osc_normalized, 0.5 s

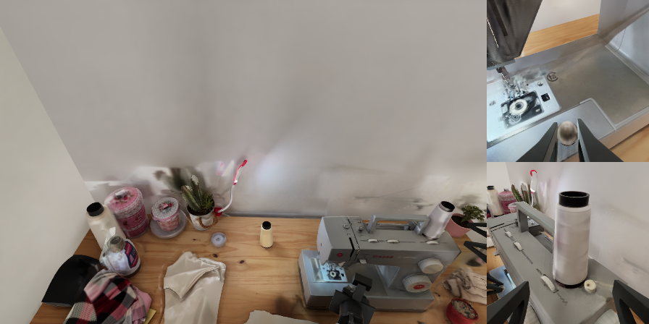R 535 -538 345, 63 76 -16, 77 -64 0, 71. L 498 -273 117, 79 -41 -45, -46 -89 0, 17. Base. Camera 153 62 877, 79 0 -61, 1 -100 1

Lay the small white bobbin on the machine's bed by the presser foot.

[0.000, 0.000, 0.000, 0.000, 0.000, 0.000, -0.60, 0.074, -0.002, -0.065, 0.008, -0.009, 0.018, 0.96, 0.000, 0.000, 0.000]
